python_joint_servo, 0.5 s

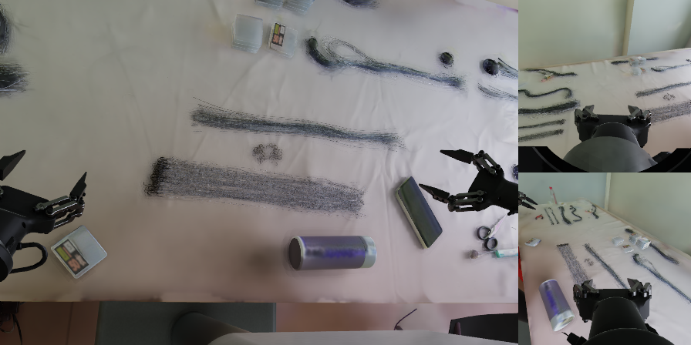R joints 78 -42 -105 114 19 -22 -69, 363 -341 233, 49 56 -67, 81 -58 11, 89. L joints 116 -68 -73 -136 -24 34 32, 300 332 224, 78 -22 -58, -27 -96 0, 89. Camera 133 218 850, 27 -29 -92, 1 -95 31
right.servo_j([1.357, -0.727, -1.834, 1.995, 0.325, -0.386, -1.204])
right.gripper.move(0.089)
left.servo_j([2.018, -1.194, -1.266, -2.378, -0.419, 0.597, 0.553])
left.gripper.move(0.089)

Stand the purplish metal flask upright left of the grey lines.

right.servo_j([1.302, -0.210, -2.141, 1.971, 0.518, -0.291, -1.067])
